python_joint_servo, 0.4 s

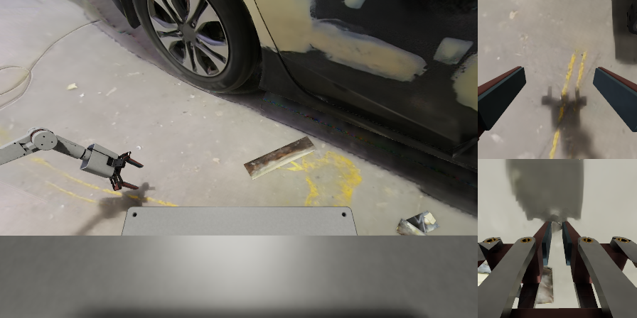R joints 86 -16 -134 -64 97 40 108, 160 -782 34, -1 2 -100, -75 66 1, 14. L joints -97 -35 132 -108 -72 58 61, 454 367 192, 1 -50 -87, -100 0 -1, 78. Torso joints 13. Base. Camera 115 1 958, 48 0 -88, 0 -100 0
right.servo_j([1.497, -0.284, -2.342, -1.115, 1.693, 0.703, 1.879])
right.gripper.move(0.014)
left.servo_j([-1.698, -0.617, 2.304, -1.886, -1.251, 1.014, 1.068])
left.gripper.move(0.078)
torso.move(0.013)
base.move(0.000, 0.000, 0.000)

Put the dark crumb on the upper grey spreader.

right.servo_j([1.679, -0.333, -2.336, -1.185, 1.466, 0.874, 2.101])
right.gripper.move(0.000)
